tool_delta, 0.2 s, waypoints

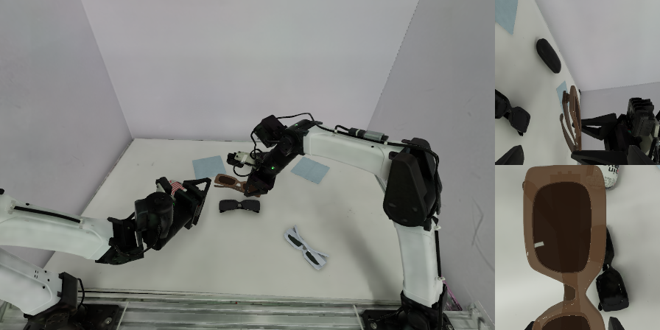R 13 520 494, -52 85 5, 24 9 97, 46. L -116 488 445, 44 18 88, 31 -95 4, 76. Camera 679, 1 66 76, 100 -1 0

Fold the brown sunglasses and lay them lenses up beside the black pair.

R467492544498483482489 L500491496504501501501
